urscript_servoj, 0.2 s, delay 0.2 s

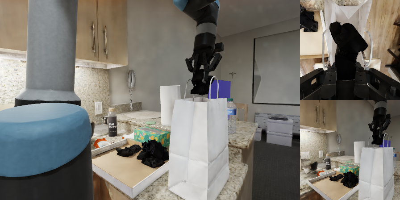R joints -196 -85 89 -80 -94 -13, 478 -18 420, -26 1 -97, -4 -100 1, 25. Camera -49 -235 386, 75 66 -8, 66 -75 -2
servoj([-3.4278, -1.4809, 1.5610, -1.3965, -1.6361, -0.2347])
rq_move(180)

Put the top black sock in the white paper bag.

servoj([-3.4300, -1.4734, 1.6355, -1.4776, -1.6358, -0.2369])
rq_move(255)
